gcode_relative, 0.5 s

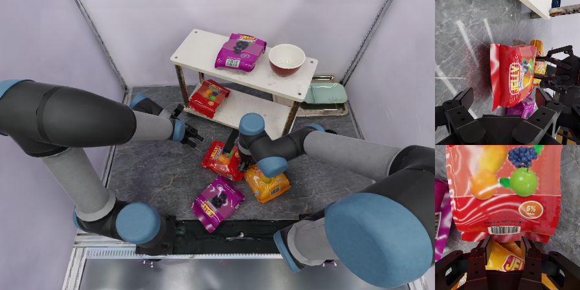R 254 -43 68, 0 0 -100, 90 -43 0, 40. L 346 153 91, -35 -77 -53, -23 -48 85, 85. Camera -160 32 947, 50 4 -86, 0 -100 -5

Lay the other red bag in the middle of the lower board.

T1 G91 G1 X5.4 Y11.8 Z14.4 A0.0 B0.0 C0.0 S39.6
T2 G91 G1 X0.0 Y0.0 Z0.0 A0.0 B0.0 C0.0 S84.6
